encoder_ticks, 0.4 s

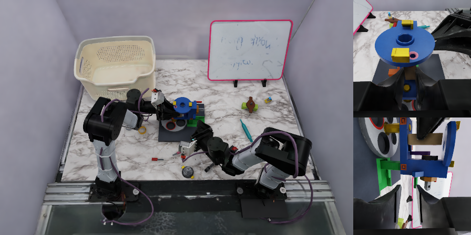R joints 62 94 16 63 27 -77, 265 -53 102, 82 52 -23, 26 2 97, 29. L joints -18 115 43 73 74 -2, 326 40 119, -1 -100 0, -100 1 2, 20. Camera -168 55 940, 49 -1 -87, -1 -100 1
2748,3114,2234,2766,2359,1175,29,1847,3354,2543,2881,2891,2020,20

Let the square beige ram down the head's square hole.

2748,3114,2234,2766,2359,1175,30,1834,3370,2577,2869,2890,2025,0
